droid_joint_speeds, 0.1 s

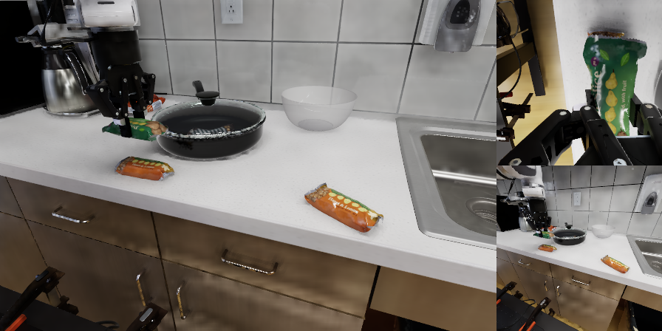R joints 18 -12 -13 -147 -5 135 102, 426 39 103, -1 -1 -100, 100 -8 -1, 34. Camera 9 -336 293, 83 30 -47, 33 -94 -2

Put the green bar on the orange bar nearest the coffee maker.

[-0.01, 0.15, 0.01, -0.04, 0.04, 0.18, -0.10, 1.00]
